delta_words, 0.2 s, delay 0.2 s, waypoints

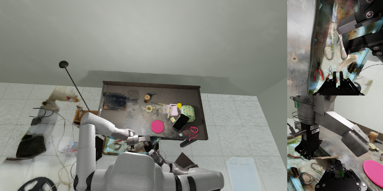R 45 1187 205, -59 26 77, 74 -20 64, 19. L -72 1234 195, -5 100 0, 20 1 -98, 8. Camera 1249, 2 88 48, 100 -2 0

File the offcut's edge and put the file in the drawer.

R down 1 tipright 1 close 19 L right 18 up 13 away 3 tipaway 0 close 8
